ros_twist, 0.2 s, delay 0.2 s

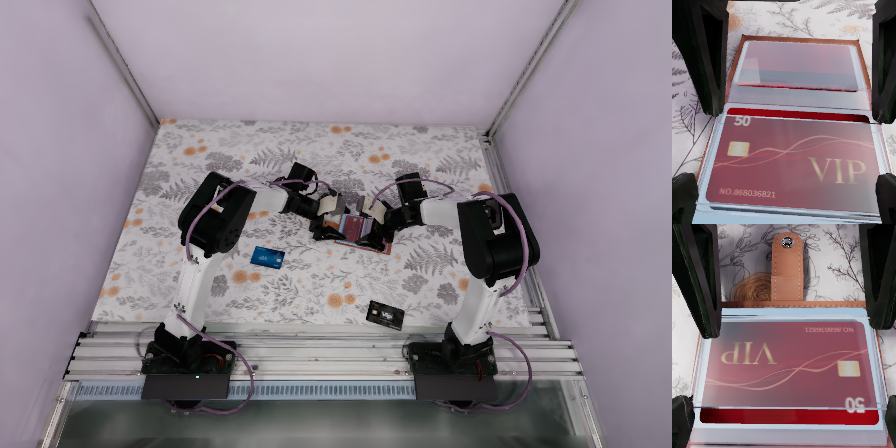R 345 -107 26, 14 69 -71, 98 -22 -1, 93. L 361 -53 21, -15 -87 -46, -99 16 1, 87. Camera -110 4 850, 49 -4 -87, 0 -100 4

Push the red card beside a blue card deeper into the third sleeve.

right_twist: {linear: {x: 0.001, y: -0.002, z: -0.003}, angular: {x: 0.00, y: 0.00, z: 0.00}}
right_gripper: {position: 0.093}
left_twist: {linear: {x: 0.000, y: 0.000, z: 0.000}, angular: {x: 0.00, y: 0.00, z: 0.00}}
left_gripper: {position: 0.087}
